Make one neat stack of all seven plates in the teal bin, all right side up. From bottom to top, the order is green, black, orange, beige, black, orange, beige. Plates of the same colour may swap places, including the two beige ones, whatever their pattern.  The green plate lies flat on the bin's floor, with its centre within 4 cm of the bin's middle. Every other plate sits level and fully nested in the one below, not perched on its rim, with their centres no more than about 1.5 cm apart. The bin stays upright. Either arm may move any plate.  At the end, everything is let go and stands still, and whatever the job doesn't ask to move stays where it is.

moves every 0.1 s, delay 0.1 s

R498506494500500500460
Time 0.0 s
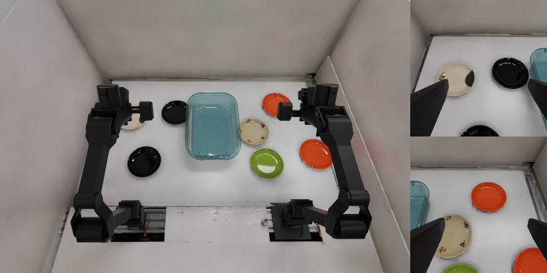C561 R587665375499563578600501500086 L432666377508558581600495494086

R495511488499499499460
R490524476496494495460
R488533467493490491477
R484542459488479484500
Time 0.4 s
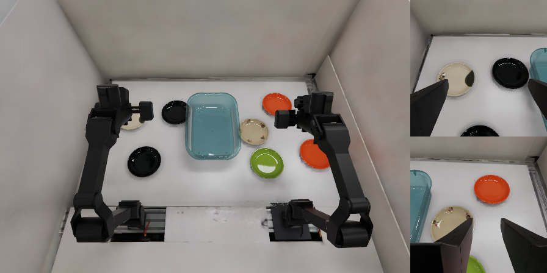C561 R584671368497566575600498505028 L432666377508558581600495494086

R483544456485471479500
R483544456483467474500
R484543458484468473500
R486542460486468473500
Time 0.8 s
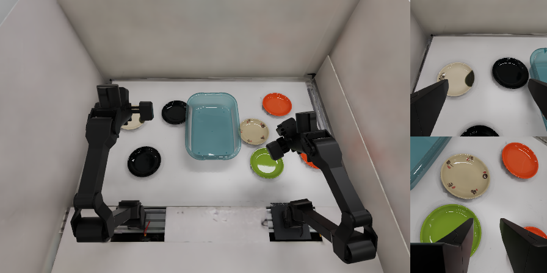C561 R576688352493581558585475546027 L432666377508558581600495494086

R486541462487467474500
R486540463490464476500
R486540464492462478500
R487542466495472484500
